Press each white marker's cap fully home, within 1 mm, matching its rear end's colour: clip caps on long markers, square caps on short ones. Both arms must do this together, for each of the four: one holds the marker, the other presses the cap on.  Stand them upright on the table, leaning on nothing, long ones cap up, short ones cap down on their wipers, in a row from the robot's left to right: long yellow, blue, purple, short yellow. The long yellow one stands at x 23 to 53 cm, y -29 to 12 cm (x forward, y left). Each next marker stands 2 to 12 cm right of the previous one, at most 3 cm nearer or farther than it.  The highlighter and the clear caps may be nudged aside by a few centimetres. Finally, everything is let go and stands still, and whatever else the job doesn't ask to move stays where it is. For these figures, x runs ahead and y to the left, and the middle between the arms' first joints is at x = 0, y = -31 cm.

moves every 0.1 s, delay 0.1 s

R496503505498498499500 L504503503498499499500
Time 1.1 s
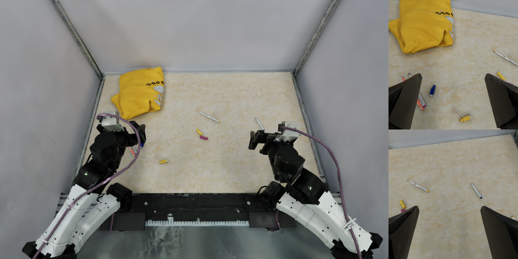C561 R557677345497519598599515500089 L434675354506521598598481498088

R492505509497497498500 L507506505495498498500
R481514522490490492500 L515512511487494495500
R469519533484482488500 L521515515481490491500
R457525545477473484487 L525513518476486487492
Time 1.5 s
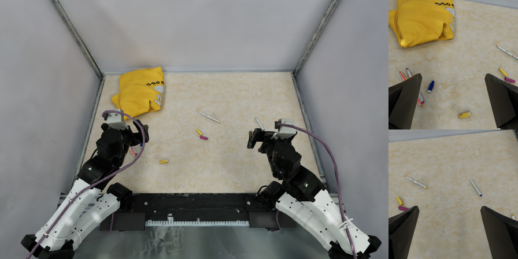C561 R556681348497527596599511500089 L437680356505531595598481501088

R446521551475466483487 L525513519475482485492
R437513556477461485472 L525514518474481484483
R435511558479460486481 L527517516473481484488
R439512559480461487470 L528517515473481484480
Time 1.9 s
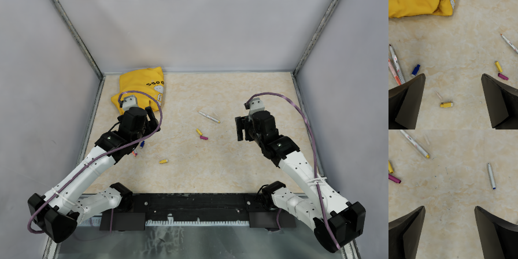C561 R543697362483563575596495526065 L446688364496558582595477521074

R444515558479463486482 L531519514472482483487
R449518555478465485478 L531522513470482483480
R453524550477466484489 L532523512469482484488
R460529539477469484492 L531522513469481484485
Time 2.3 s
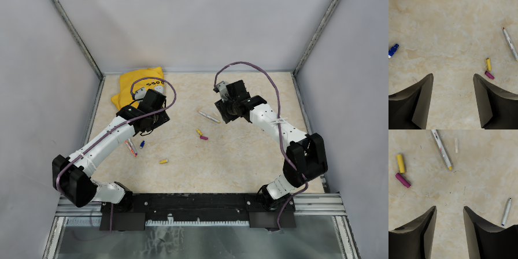C561 R526706383473583548582493557035 L456695372493579561587475543051

R465530529478471485500 L533522511468482484492
R470528518480475487500 L532522509468482485494
R474525513482477489500 L532521508467483485500
R480527508486483492500 L529518505472485488500
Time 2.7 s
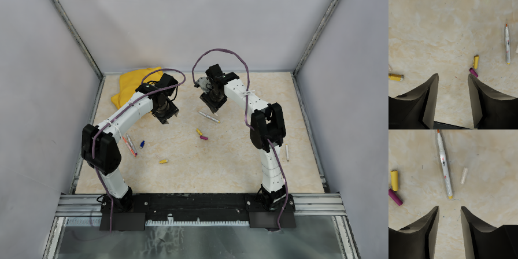C561 R515718398477594524565496576030 L467704380497594534575480563039

R484530506490488494500 L525514502475488490500
R491525498493493496500 L517508495483492494500
R493516497496495499500 L512501495489494496500
R494503497499496501500 L505497492493496498500
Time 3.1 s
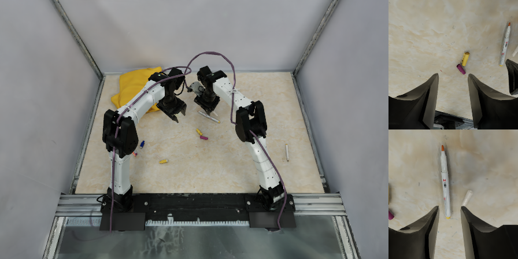C561 R511730401482598511557501582030 L475711385502599514567488573039

R494495499501497502500 L502494494496497499500
R495494499501497502500 L500494494497498499500
R495494499501497502500 L499495495497498500500
R495494498500497502500 L499495495497498500500
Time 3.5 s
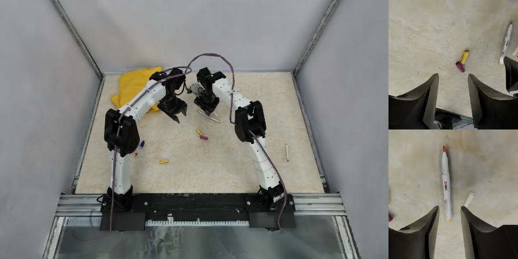C561 R511731401483598511556501583030 L476711384503599512565489575039

R495494498 L499495495
R495494498 L498496496
R496494499 L498498497
R497494499 L499499498
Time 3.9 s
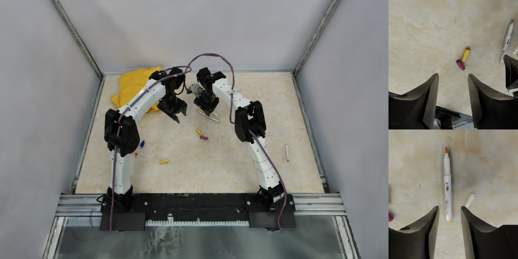C561 R510731401481598510555502583030 L476710383503599510564490576039

R498494500
R499495501
R500495501
R500497501
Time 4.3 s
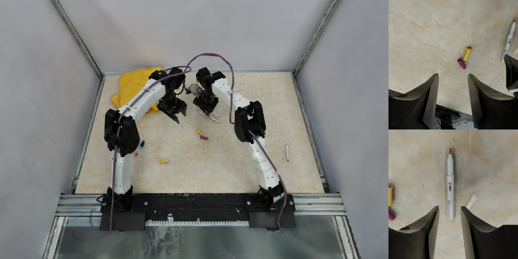C561 R509730401481598510554502584030 L475710383503600509564491576039

hold
hold
hold
hold
